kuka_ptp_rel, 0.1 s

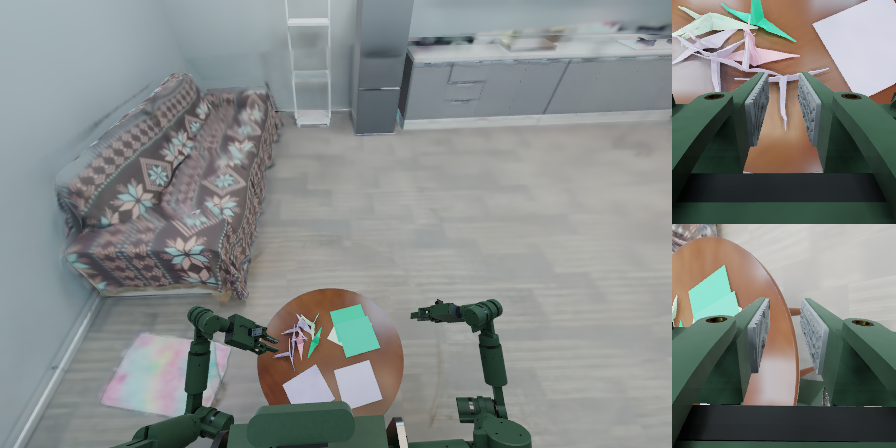R joints 132 -71 84 91 47 -103 -150, 513 -407 127, 37 44 -82, -8 -86 -50, 25. L joints -113 -106 104 -107 -27 117 53, 436 157 107, 3 -57 -82, -100 -5 0, 24. Camera -62 -45 1274, 69 -4 -72, -6 -100 0

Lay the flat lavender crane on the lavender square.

R: GRIP(25.9)
L: PTP_REL {A1 0.44, A2 0.09, A3 0.14, A4 0.44, A5 0.20, A6 -0.78, A7 0.42}
L: GRIP(26.2)
